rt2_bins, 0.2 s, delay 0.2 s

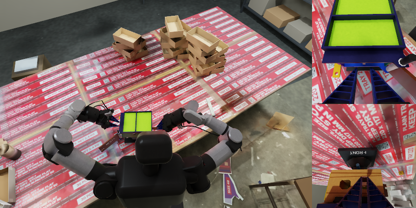R 326 -54 133, 3 63 -78, -100 5 1, 12. L 364 204 162, -3 -75 -66, -100 4 0, 28. Camera -200 -37 1220, 55 -1 -83, -6 -100 -3

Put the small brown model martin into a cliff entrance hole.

0 128 132 128 126 126 130 255 128 128 128 128 128 128 186
